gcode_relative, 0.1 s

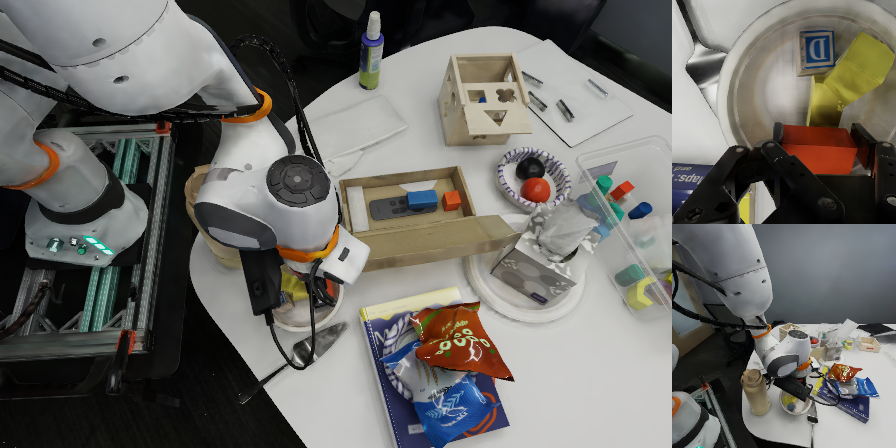R 386 -153 55, 1 -2 -100, -22 98 -2, 60. Camera 409 -407 804, 3 45 -89, 100 -6 0

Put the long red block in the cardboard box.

G91 G1 X0.6 Y-0.2 Z22.2 A0.0 B0.0 C0.0 S20.1
